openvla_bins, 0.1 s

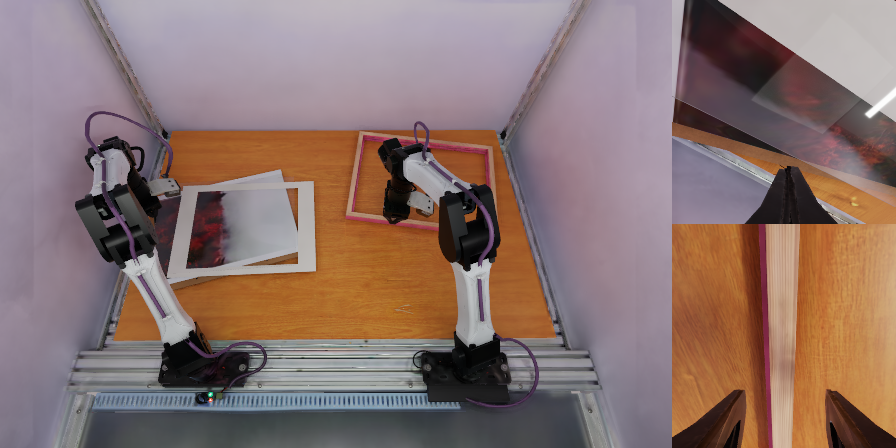R 163 -28 1078, 0 50 87, -15 86 -50, 41. L -510 -31 1069, -1 51 86, 59 70 -41, 0. Camera 967, 1 -51 -86

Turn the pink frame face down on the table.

128 129 130 128 128 128 116 128 128 128 128 128 128 0
